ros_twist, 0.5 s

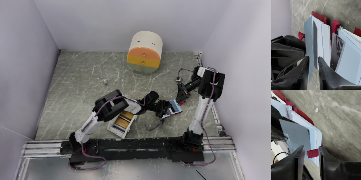R 289 -303 21, -26 75 -60, 19 -57 -80, 23. L 238 -241 31, -10 -93 -36, -14 38 -92, 12. Camera -175 35 938, 51 -5 -86, -3 -100 4

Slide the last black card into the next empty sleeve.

right_twist: {linear: {x: 0.000, y: 0.000, z: 0.000}, angular: {x: 0.00, y: 0.00, z: 0.00}}
right_gripper: {position: 0.024}
left_twist: {linear: {x: 0.002, y: -0.003, z: 0.004}, angular: {x: 0.18, y: 0.06, z: 0.01}}
left_gripper: {position: 0.024}
